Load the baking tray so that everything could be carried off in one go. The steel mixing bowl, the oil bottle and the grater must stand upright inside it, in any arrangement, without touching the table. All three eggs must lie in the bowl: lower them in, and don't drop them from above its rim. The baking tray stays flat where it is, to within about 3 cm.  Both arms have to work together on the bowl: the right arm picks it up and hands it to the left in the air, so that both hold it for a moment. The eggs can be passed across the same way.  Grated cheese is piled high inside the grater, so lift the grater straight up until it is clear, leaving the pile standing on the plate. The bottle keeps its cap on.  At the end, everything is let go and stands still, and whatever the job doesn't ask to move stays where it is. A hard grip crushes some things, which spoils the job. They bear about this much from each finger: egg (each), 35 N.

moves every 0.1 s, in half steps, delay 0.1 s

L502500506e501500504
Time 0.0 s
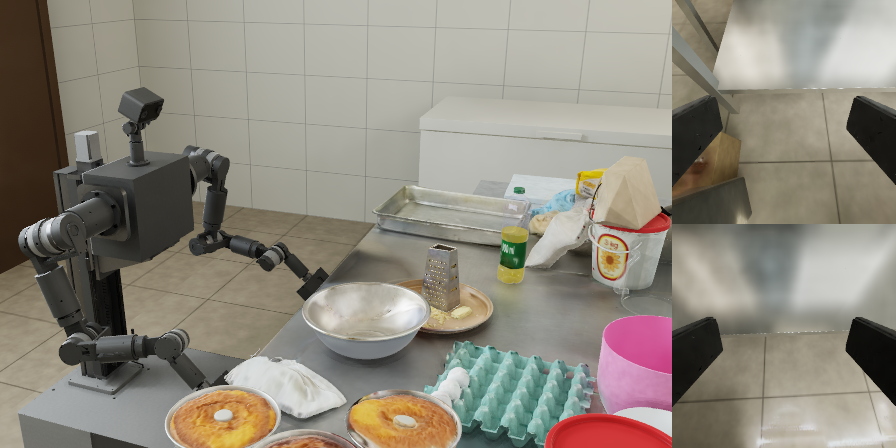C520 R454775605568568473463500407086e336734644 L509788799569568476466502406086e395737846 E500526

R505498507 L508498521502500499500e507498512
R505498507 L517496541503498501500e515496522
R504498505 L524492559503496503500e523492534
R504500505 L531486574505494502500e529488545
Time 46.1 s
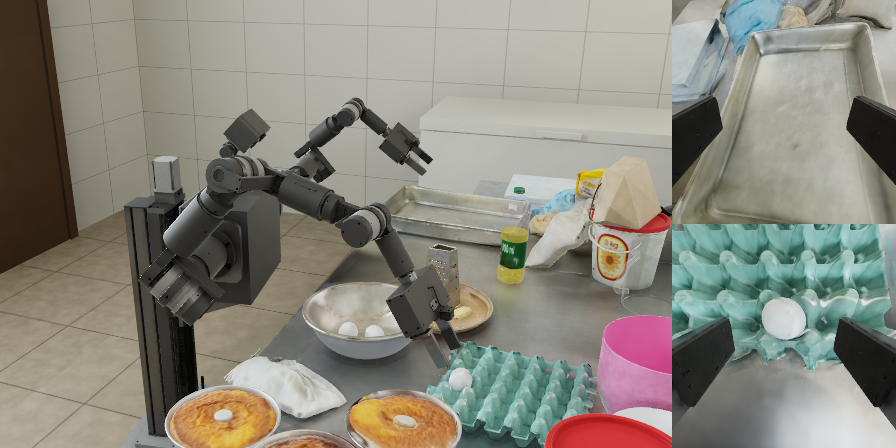C520 R563683549547585476455500411069e464600586 L580657809577562484468515406086e477654844 E500544

R513524492
R513524494
R513524494
R509516494
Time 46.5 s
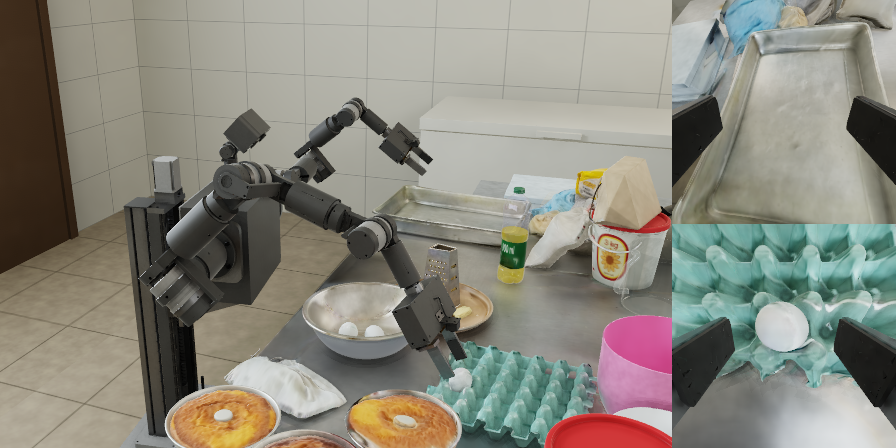C520 R566688547547585476455500411069e467602585 L580657809577562484468515406086e477654844 E500544

R509516494
R513522494
R513526494
R513524494
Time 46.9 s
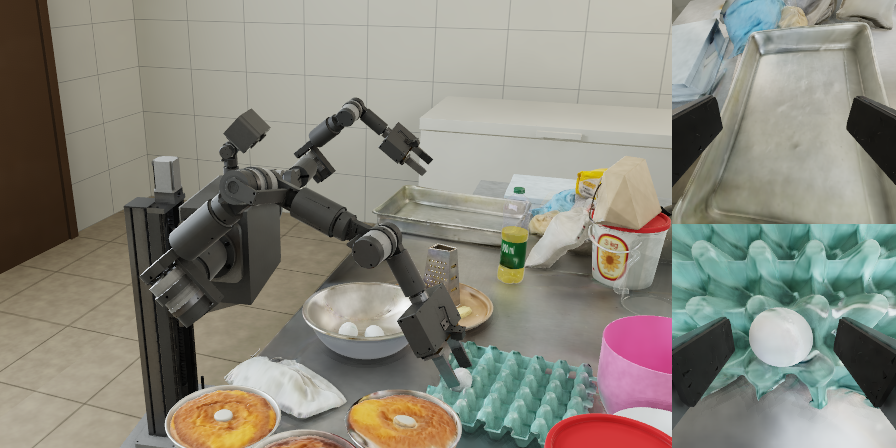C520 R569692546547585476455500411069e470605583 L580657809577562484468515406086e477654844 E500544

R511522494
R506512497500500502495
R500504500500500502495
R500502500500500500493
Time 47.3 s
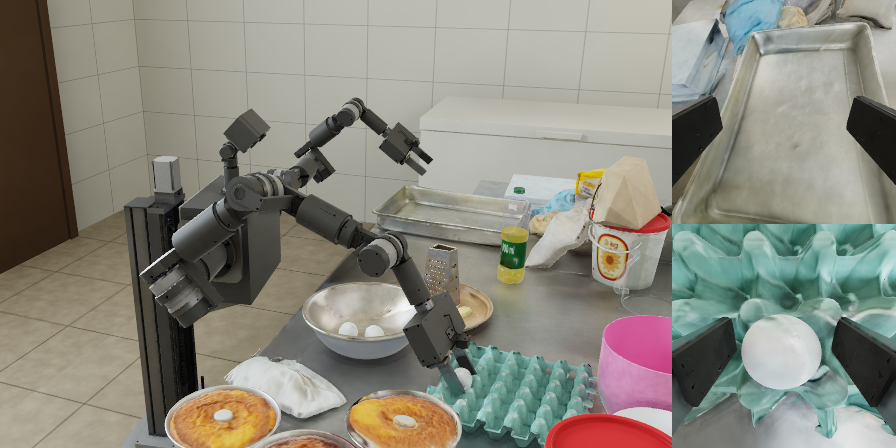C520 R570695545547585476456500410065e472607582 L580657809577562484468515406086e477654844 E500544

R500500500500500500493
R500500500500500500493
R500502500500500500493
R500502500500500500493
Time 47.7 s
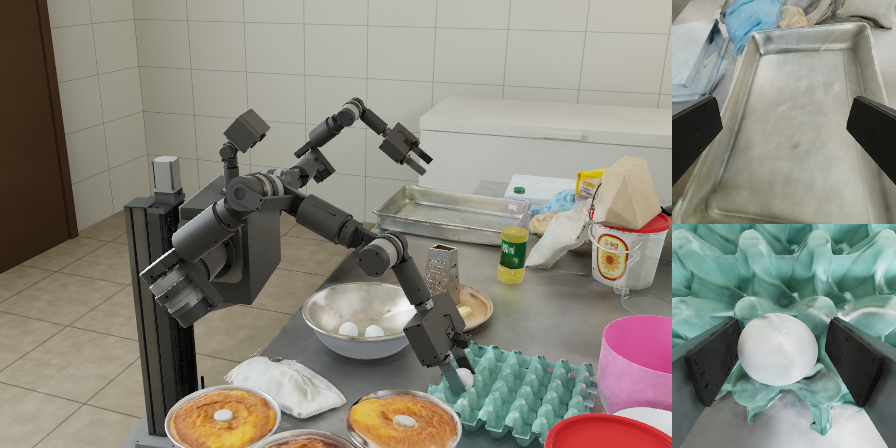C520 R570695545547585476456500410054e472607582 L580657809577562484468515406086e477654844 E500544

R500500500500500500493
R500500500500500500493
R500500500500500500493
R500500500500500500495
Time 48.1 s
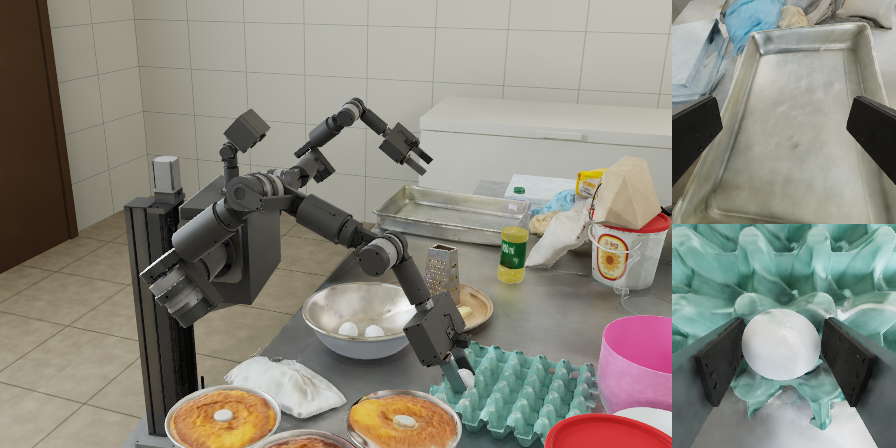C520 R570695545547585476455500410050e472607582 L580657809577562484468515406086e477654844 E500544

R500500500500500500495
R500490500500500500507
R500476500
R500472500
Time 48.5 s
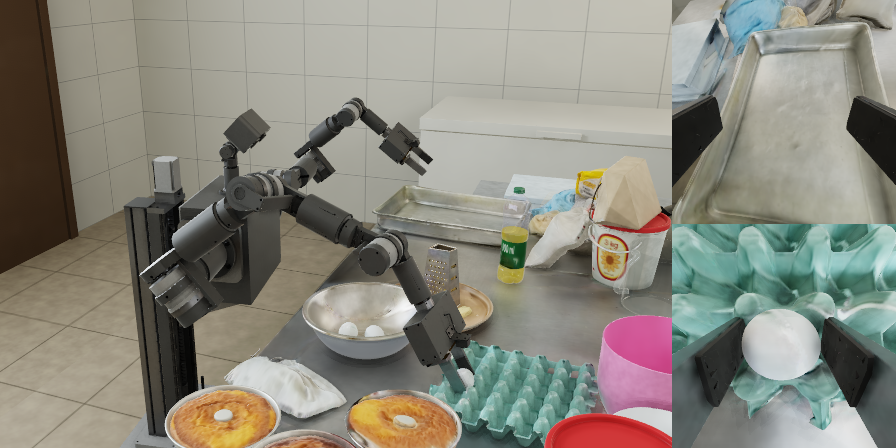C520 R570693545547585477455500410050e472607582 L580657809577562484468515406086e477654844 E500544

R500472500
R500474500
R500474500
R498474500
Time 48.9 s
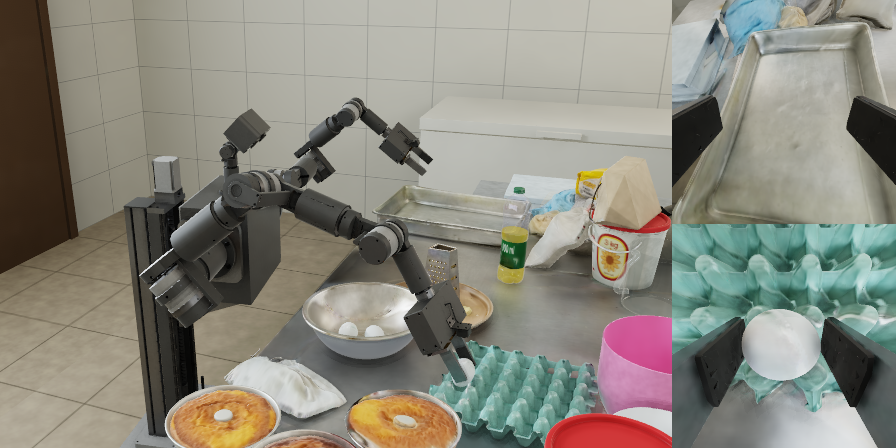C520 R570687545547585477455500411050e471606583 L580657809577562484468515406086e477654844 E500544

R498472500
R496472501
R496474503
R496474503
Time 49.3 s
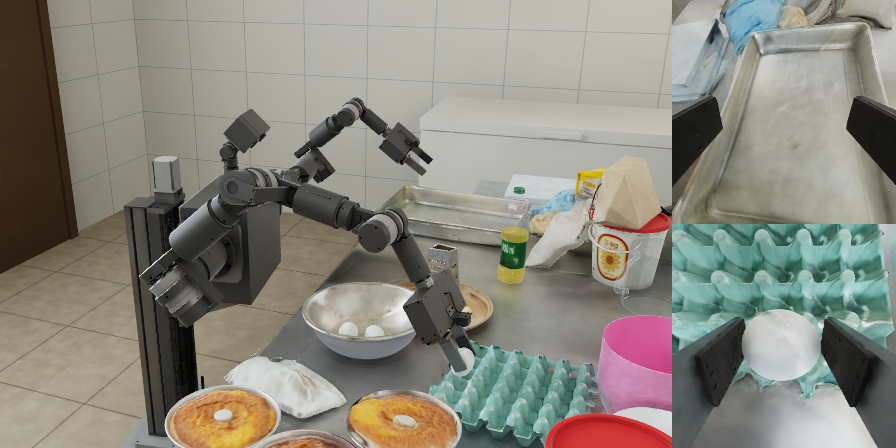C520 R570681545547585477455500411050e469604583 L580657809577562484468515406086e477654844 E500544

R496474503
R498474500
R496474501
R496472503
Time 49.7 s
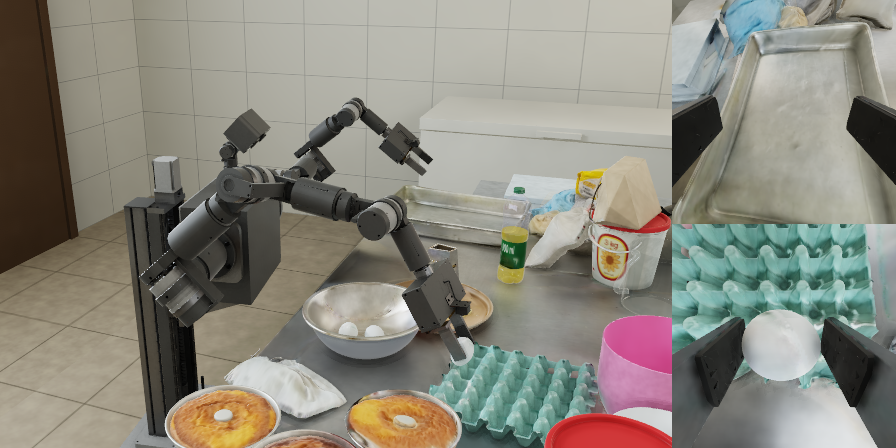C520 R569676546547585477455500410050e468603583 L580657809577562484468515406086e477654844 E500544

R496472503
R496474501
R496474501
R498486500
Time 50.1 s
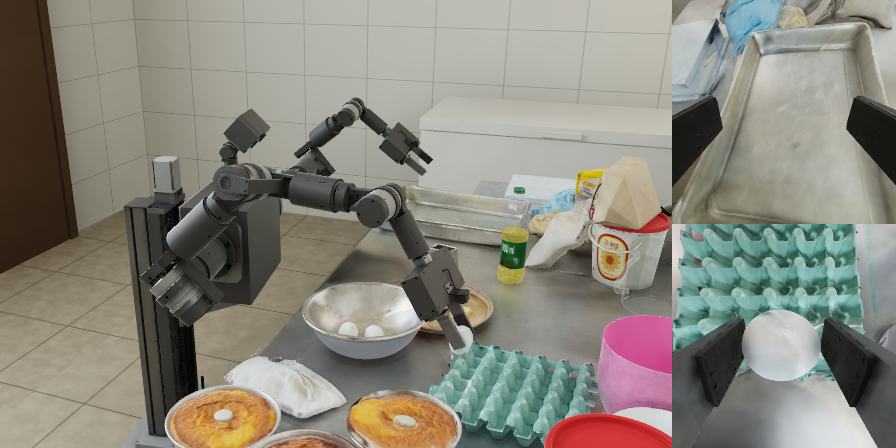C520 R568670546547585477456500410050e467603583 L580657809577562484468515406086e477654844 E500544

hold
hold
hold
R490500512502498502500e492494503
R463498543505494507500e474480511
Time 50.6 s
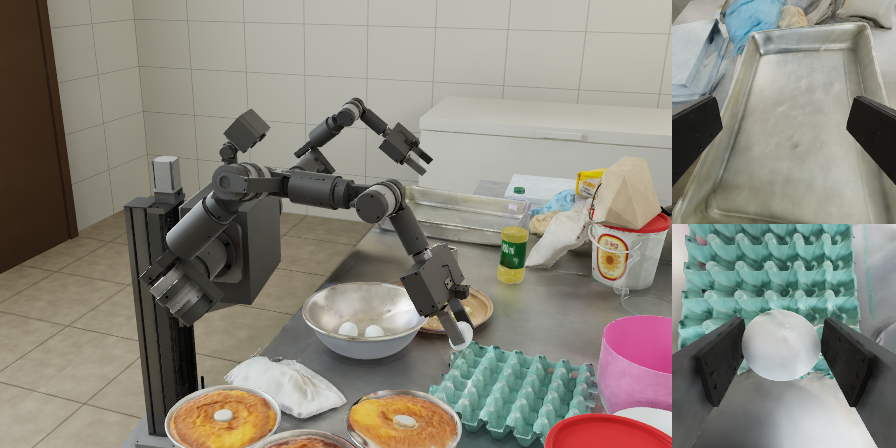C520 R567669547546586477455500411050e464601584 L580657809577562484468515406086e477654844 E500544

R431494580508488513500e449464522
R402496609511484516500e428456529
R380500624512480520500e415456534
R370504623508476521500e411462535
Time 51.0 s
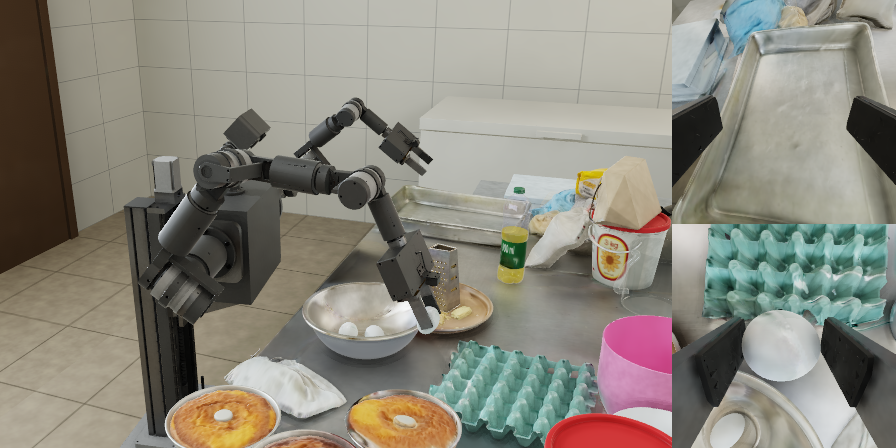C520 R547669569537592489466503406050e452594589 L580657809577562484468515406086e477654844 E500544

R373504609502476520500e412470532
R393506583499480516500e429482525
R434506549500488510500e456490514
R477502516e485498505
